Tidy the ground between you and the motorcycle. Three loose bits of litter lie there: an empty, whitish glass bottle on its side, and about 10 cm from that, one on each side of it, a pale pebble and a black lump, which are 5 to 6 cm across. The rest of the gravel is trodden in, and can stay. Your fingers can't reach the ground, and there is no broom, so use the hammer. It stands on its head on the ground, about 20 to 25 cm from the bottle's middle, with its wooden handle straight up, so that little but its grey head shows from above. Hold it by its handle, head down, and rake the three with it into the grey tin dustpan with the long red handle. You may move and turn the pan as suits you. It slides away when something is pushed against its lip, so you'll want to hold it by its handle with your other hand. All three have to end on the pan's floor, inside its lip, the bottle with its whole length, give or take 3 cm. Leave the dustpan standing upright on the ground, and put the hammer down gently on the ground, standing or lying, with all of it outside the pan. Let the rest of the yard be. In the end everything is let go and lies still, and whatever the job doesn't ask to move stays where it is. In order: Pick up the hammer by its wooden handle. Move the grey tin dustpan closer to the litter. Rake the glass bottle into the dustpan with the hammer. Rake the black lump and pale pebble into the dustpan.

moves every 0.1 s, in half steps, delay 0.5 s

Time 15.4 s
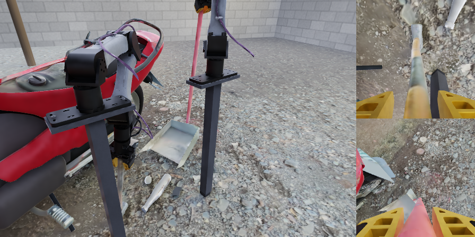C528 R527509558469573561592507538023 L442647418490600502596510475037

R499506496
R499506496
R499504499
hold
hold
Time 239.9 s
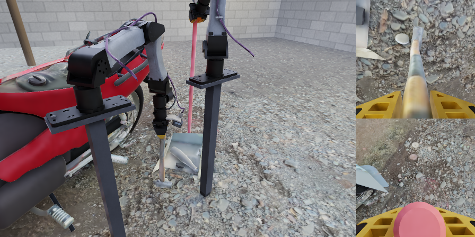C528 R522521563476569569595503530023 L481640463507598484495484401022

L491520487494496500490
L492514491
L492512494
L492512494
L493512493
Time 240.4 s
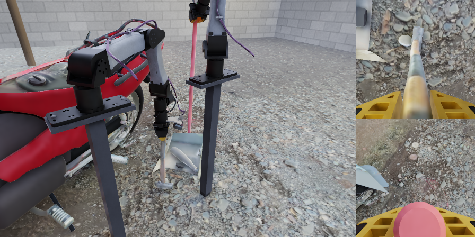C528 R522521563476569569595503530023 L481643463507598482495482402022

L496510493
L499506493
L500502494
hold
L503496500
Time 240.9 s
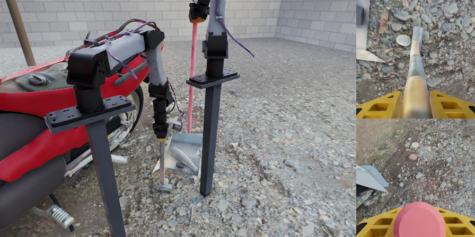C528 R522521563476569569595503530023 L480644463507598482496482402022

L503496500
hold
hold
hold
hold
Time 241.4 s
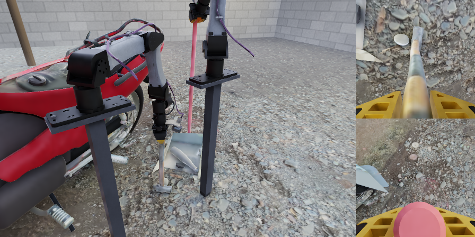C528 R522521563476569569595503530023 L480646462507598481497481402022

hold
L502496506
L504496510503500500490
L506496519506500500490
L508496525508500501490
L510496529511500501490
L509496535514500501490
L509496537514500501490
L510494542517502501490
L513494550520502501490
L515494556523502501490
L516492560524504500490
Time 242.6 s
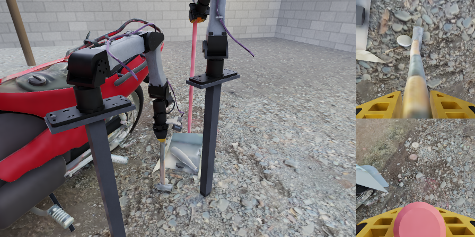C528 R522521563476569569595503530023 L480645464508598482497482402022

L517492565525504502490
L519492566528504502490
L520494568530504500490
L520494568530506500490
L523492571533508501490
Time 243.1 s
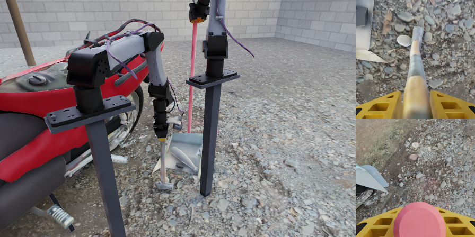C528 R522521563476569569595503530023 L481644466508598483497483401022

L527492575535508501490
L528490582537510499490
L530490588541510498490
L531488595543510497490
L532488600546512497490
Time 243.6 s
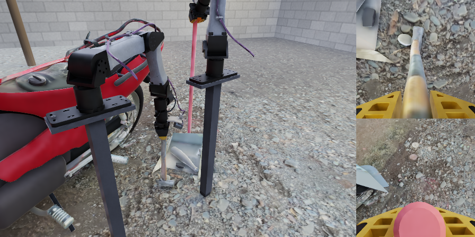C528 R522521563476569569595503530023 L482644468508599486497486401022

L533486601546512497490
L535486603548514497490
L535486603548514497490
L535484603550514496490
L535484606550512496490
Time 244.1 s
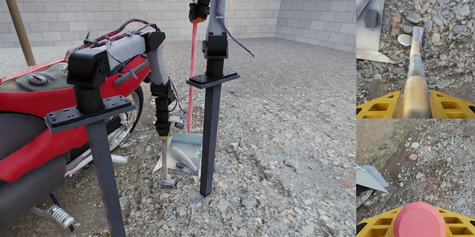C528 R522521563476569569595503530023 L483644469507599488495488401022

L533484604550512496490
L532484603550512496490
L531484598548510497490
L528484595546510497490
L527484594546508497490
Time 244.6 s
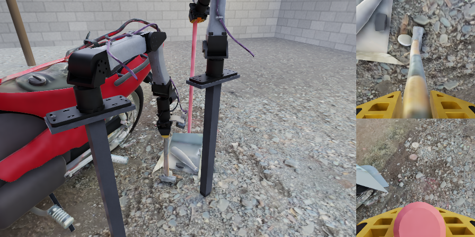C528 R522521563476569569595503530023 L485644472508599493492494401022

L527484591544508496490
L527484591544508496490
L527484591543508497490
L526484589543506497490
L524484588541504495490
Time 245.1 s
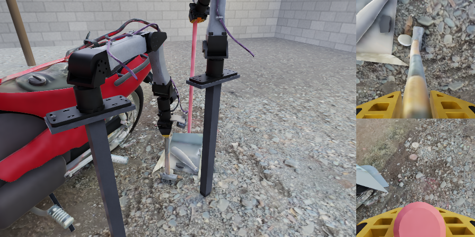C528 R522521563476569569595503530023 L485644473508600495490496401022

L523484584537500494490
L522484576535500491490
L521484569529500490490
L522486561526500490490
L522486555523498490490
L522486555523498490490
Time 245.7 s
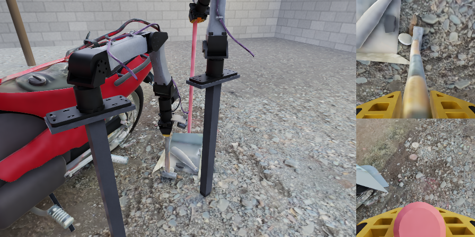C528 R522521563476569569595503530023 L486644476506600500486501401022

L521486554523498490490
L521486554523498490490
L519486552523498490490
L521486551522498491490
L520488549520498490490
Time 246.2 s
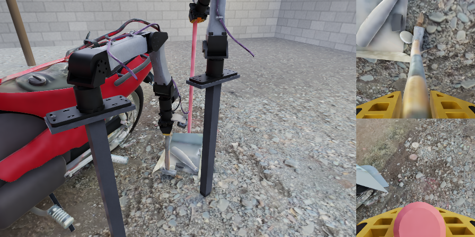C528 R522521563476569569595503530023 L486644478505600504486504401022

L520488549520498490490
L518488548519498491490
L517488541517500493490
L513492526512500495490
L509494519507500496490
L507494517507500496490
L506494516507500496490
L506494516507500496490
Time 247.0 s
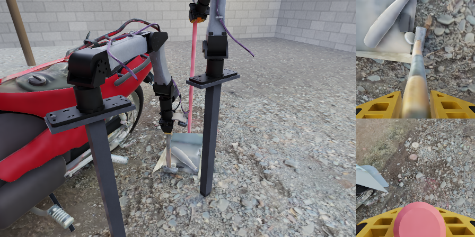C528 R522521563476569569595503530023 L488643482508599509486510401022

L508494515506500498490
L508494515506500498490
L508494515506500498490
L506494516506500498490
L506494516506500498490
L508494515506500498490
L508494515506500498490
L508494515506500498490
L507494517506496498490
L510492518506494498490
L512490519506488498490
L514490519507482499490
L519490518509482498490
L522492515510482499490
L518494514510488499490
L513494515510492499490
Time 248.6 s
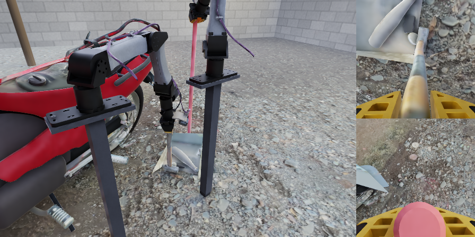C528 R522521563476569569595503530023 L488643483509599510489511401023

L510494515510496499490
L510494515510498499490
L510494515508498501490
L509494513508500501490
L508494515507500499490
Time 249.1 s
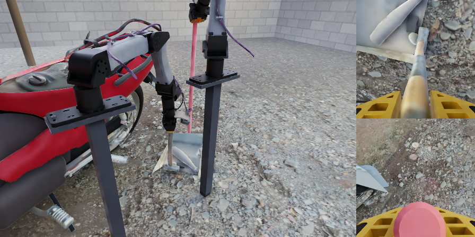C528 R522521563476569569595503530023 L490642483507599512498512401023

L506494516507500499490
L505494517509500498490
L505494517509500498490
L503494516507500499490
L506494516509500498490
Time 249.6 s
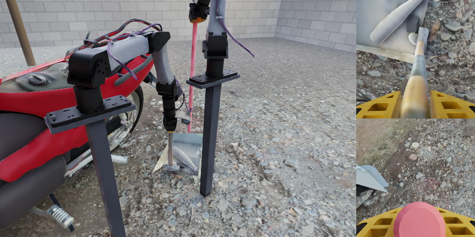C528 R522521563476569569595503530023 L490642483507599513498513401023

L505496514507500499490
L505496514507500499490
L503496516507500499490
L503496516507500496490
L503496516507500496490
L503494519507502496490
L501492523507506496490
L501490528509512498490
L502486533509520498490
L501486537510524496490
L499484541512526495490
L499486538510520494490
L499488533509512495490
L500492524506508495490
L500494518504506496490
L499496511502506496490
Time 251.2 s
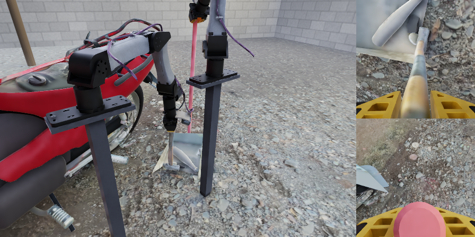C528 R522521563476569569595503530023 L491642484507599513490514402023

L498496507
L498496507
L500496506
L502496506
L504496504
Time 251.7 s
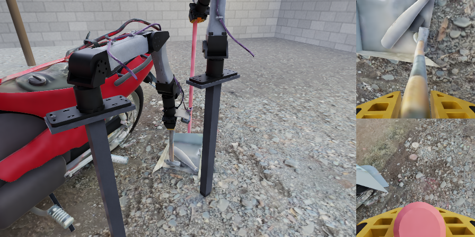C528 R522521563476569569595503530023 L491641487508598517485518403023

L504496504
L504498504
L504498504
L504498504
L503498503
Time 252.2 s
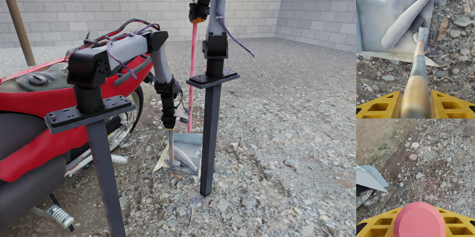C528 R522521563476569569595503530023 L490641488510598516485518403023

L504498504
L503498503
L503498503
L506482516497498500490
L510466526492498499490
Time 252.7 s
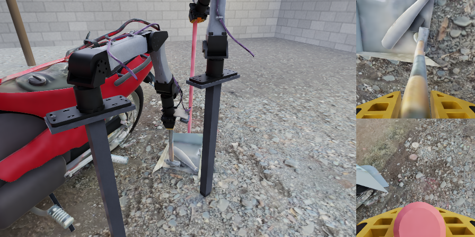C528 R522521563476569569595503530023 L490641488510598516484518403023

L511454533490498501490
L510452526487498501490
L502460493486500502490
L489470448480500504490
L474474398473500508490
L464466366467500511490
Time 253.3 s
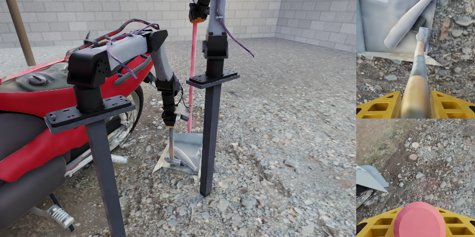C528 R522521563476569569595503530023 L492636494510598516484518403023

L459470344465500512490
L460478343471498510490
L464484350478498506490
L473484358484496503490
L478482367489496502490
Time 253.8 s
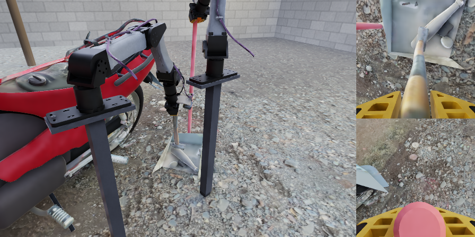C528 R522521563476569569595503530023 L493627499513596524486526404023

L481480367490496501490
L477482365490496501490
L470488358487496503490
L466508356483496505490
L461526353480496507490
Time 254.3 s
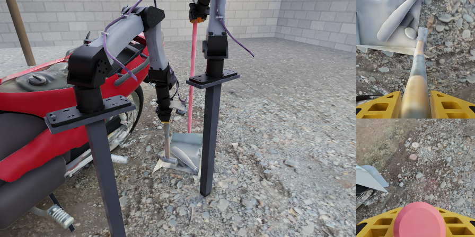C528 R522521563476569569595503530023 L485625474509599513486515402023

L463554370475496508490
L464572387474496510490
L468584406475496511490
L469596410475496511490
L466584407474498513490
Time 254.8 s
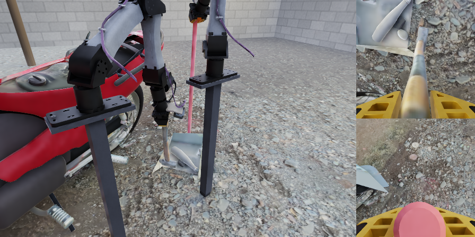C528 R522521563476569569595503530023 L483622461513597519487520403023

L461566398471498512490
L460552394469498514490
L458550393469498514490
L458550393469498514490
L458550393469498514490
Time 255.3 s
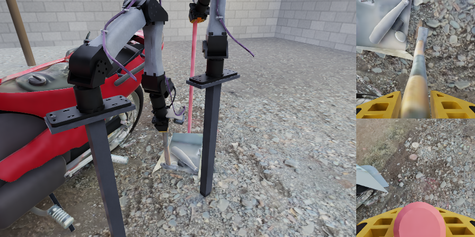C528 R522521563476569569595503530023 L484629461514597521489523403023

L460546394469500514490
L461540401471500515490
L464528420474500513490
L474518446480500510490
L483506472487500506490
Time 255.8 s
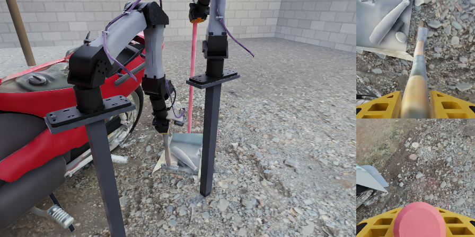C528 R522521563476569569595503530023 L484630460514597521489523403023

L493498493
L500496506
L501496507
L501496507
L501496504
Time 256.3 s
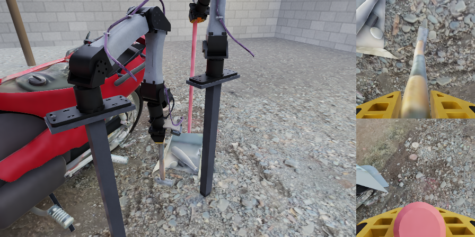C528 R522521563476569569595503530023 L479635447509599508488509401023

L501496504
L503496503
L503496503
L503496503
L503496503
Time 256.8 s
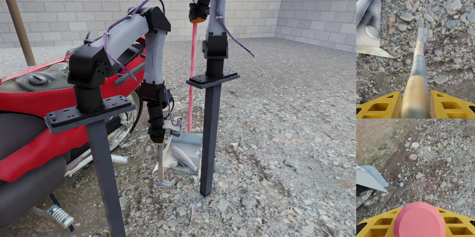C528 R522521563476569569595503530023 L479635447509599508488509401023

hold
hold
hold
L497498497
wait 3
L501496501
L503496503
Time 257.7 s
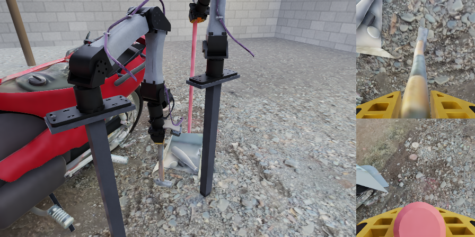C528 R522521563476569569595503530023 L480635447509599508488509401023

L503496503
L501504507504500499490
L501512513
L502522517506500498490
L500530521507500496490
L499538520507500496490
L495548512506500498490
L490556498
L488556487
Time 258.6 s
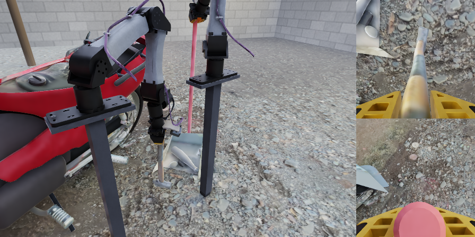C528 R522521563476569569595503530023 L480635447508599508488509401023

R500500506497500500490 L486556478
R499498511496500501490 L486554478
R499498511 L488546484
R499498508 L491538490
R500496506499498501517 L495530494504500499520
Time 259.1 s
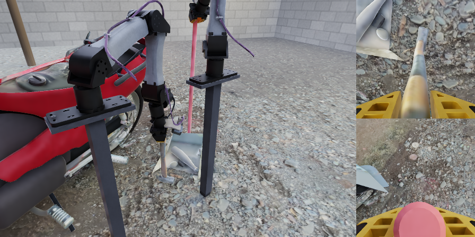C528 R522521563476569569595503530023 L481638453511599513488514402023

R500496506499498501517 L496526498504500499520
R498496507499500501515 L495526497504500499517
R500472527511502504500 L483532472496500504500
R499458535520502504500 L473536452487500506500
R501452537521502503500 L471538446484500509500
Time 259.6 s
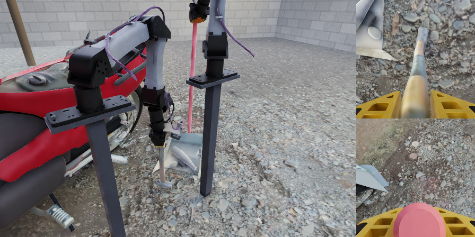C528 R522521564476570568595503530024 L480641451510599510488512401024

R501456534521502503500 L471538443484500509500
R501462531518502503500 L475534447485500508500
R501472526515502502500 L480522459487500506500
R503478519511502504500 L489510475493500504500
R502486511507502502500 L496502490
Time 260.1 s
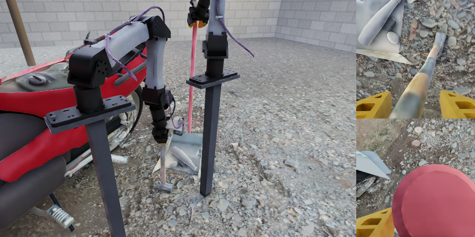C528 R521526560476576560595505531039 L483640458514597519489521403041

R502494506 L495500491
R503498503 L496500493
L498500494
hold
hold
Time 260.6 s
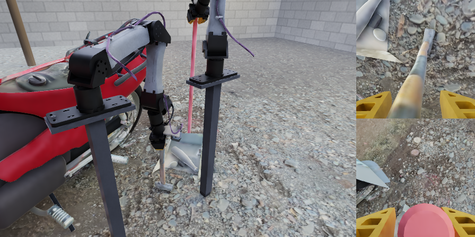C528 R521521564475571566595504532039 L480644452511598515488516402041

hold
hold
hold
hold
hold
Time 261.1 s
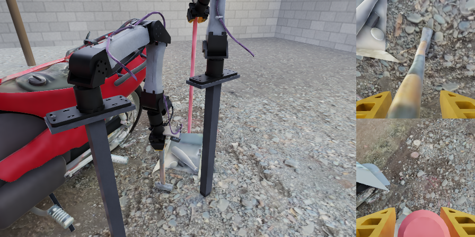C528 R521521564475570566595504531039 L480644451511598514488515402041

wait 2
R501502499500500500520 L501498501500500500506
R501502499500500500520 L500498503500500500506
R501502499500500500511 L501498504
L502498506
L502498506
L502498506
R504492486500500500506 L502498506501500499506
